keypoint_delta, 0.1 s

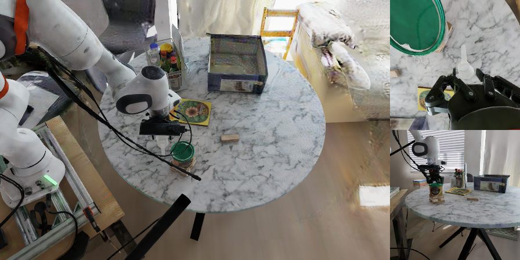R -130 890 630, -1 100 0, -100 -1 1, 65. Camera 942, 0 80 60, 100 0 0

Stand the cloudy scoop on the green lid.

R498501499507500501498502502
